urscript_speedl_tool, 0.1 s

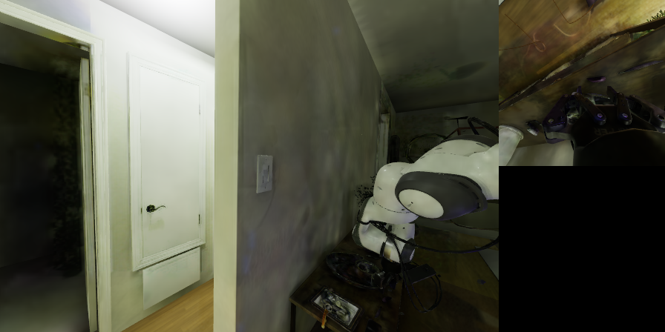R 607 564 712, 5 98 20, -96 10 -26, 63. Camera 612, 0 5 100, 100 -2 0

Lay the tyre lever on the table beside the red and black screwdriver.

speedl(in_tool([-0.037, -0.016, -0.025, -0.01, 0.01, 0.59]), a=5)
rq_move(103)
